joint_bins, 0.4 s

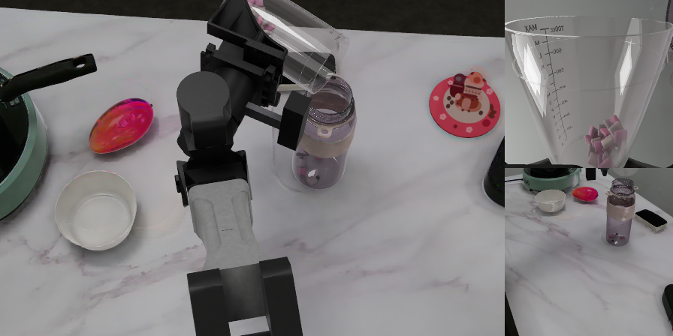R joints -7 109 72 39 35 93, 564 -130 272, 75 -66 2, 6 4 -100, 71. Camera -59 40 1066, 45 -14 -88, -30 -95 0

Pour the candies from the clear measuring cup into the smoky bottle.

128 128 128 130 129 129 232
